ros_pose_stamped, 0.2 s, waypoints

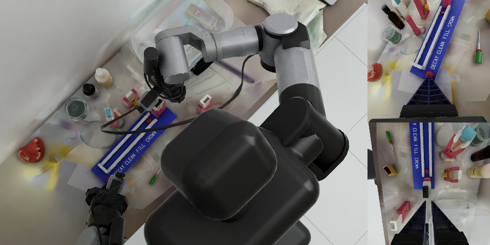R 343 -128 113, 0 20 -98, 100 8 1, 16. L 272 170 35, 51 -44 -74, -83 -46 -30, 0. Camera 55 67 1439, 14 -13 -98, -69 -72 0
right_pose: {position: {x: 0.3430, y: -0.1281, z: 0.1126}, orientation: {x: -0.675, y: -0.731, z: -0.073, w: 0.070}}
right_gripper: {position: 0.0156}
left_pose: {position: {x: 0.2724, y: 0.1702, z: 0.0348}, orientation: {x: 0.776, y: -0.517, z: 0.359, w: 0.045}}
left_gripper: {position: 0.0000}

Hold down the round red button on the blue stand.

right_pose: {position: {x: 0.3422, y: -0.1291, z: 0.0895}, orientation: {x: -0.675, y: -0.731, z: -0.068, w: 0.070}}
right_gripper: {position: 0.0076}
left_pose: {position: {x: 0.2716, y: 0.1710, z: 0.0301}, orientation: {x: 0.776, y: -0.518, z: 0.357, w: 0.044}}
